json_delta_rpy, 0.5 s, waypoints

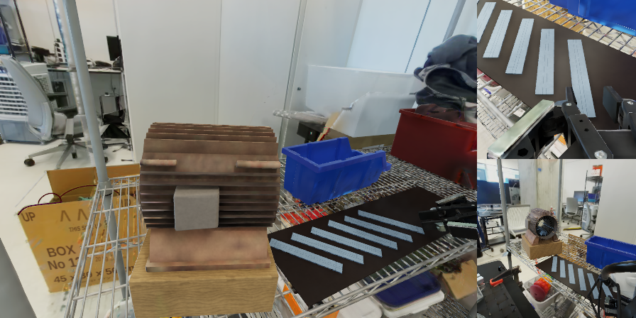R 569 -144 36, 57 65 -51, 76 -64 3, 36. Camera 267 423 365, 87 -27 -42, -26 -96 7

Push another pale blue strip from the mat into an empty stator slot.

{"arm": {"position": {"x": -2.5, "y": -1.4, "z": -20.0}, "rotation": {"roll": 1.9, "pitch": 0.9, "yaw": 0.0}, "grip": 0.40}}
